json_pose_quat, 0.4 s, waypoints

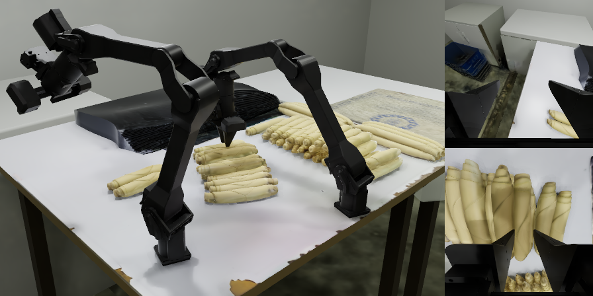R 378 -58 73, -3 -1 -100, 100 -5 -3, 32. L 286 438 277, 61 45 -65, 59 -80 0, 86. Camera -811 461 604, 85 -36 -39, -39 -92 0
{"right": {"position": [0.378, -0.058, 0.073], "rotation": [0.005, -0.725, -0.689, 0.015], "gripper": 0.032}, "left": {"position": [0.286, 0.438, 0.277], "rotation": [0.129, -0.862, -0.285, -0.399], "gripper": 0.086}}

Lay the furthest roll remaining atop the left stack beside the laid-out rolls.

{"right": {"position": [0.377, -0.056, 0.068], "rotation": [0.004, -0.725, -0.688, 0.015]}}
